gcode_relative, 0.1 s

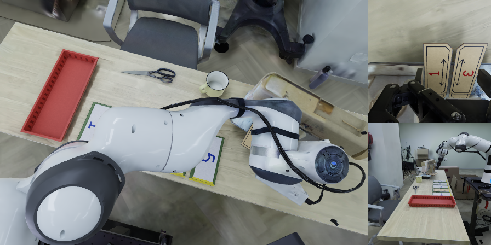R 523 -563 181, 27 -10 -96, 35 94 0, 80. Camera 302 -248 910, 34 1 -94, 21 -98 6

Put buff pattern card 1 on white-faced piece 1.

G91 G1 X0.0 Y0.0 Z0.0 A0.0 B0.0 C0.0 S80.4
